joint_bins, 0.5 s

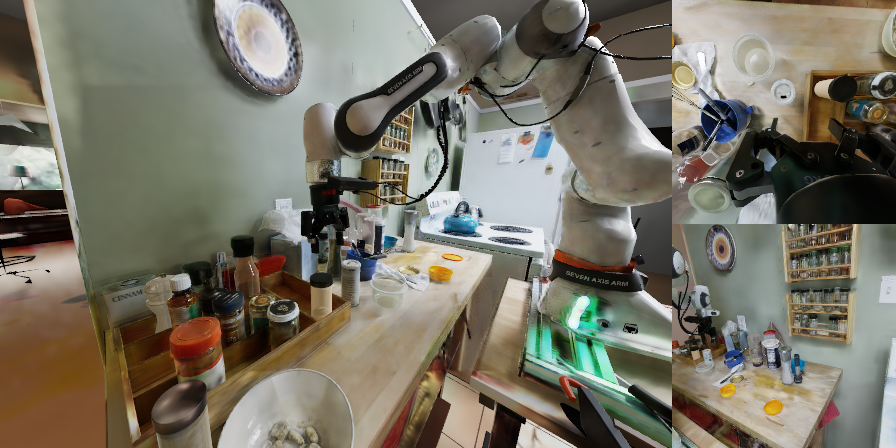R joints 13 22 25 -108 -6 123 38, 480 370 145, -11 1 -99, -3 100 1, 88. Camera 109 742 316, 67 -72 -19, -73 -68 1

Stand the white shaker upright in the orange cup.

125 113 129 104 135 138 124 255
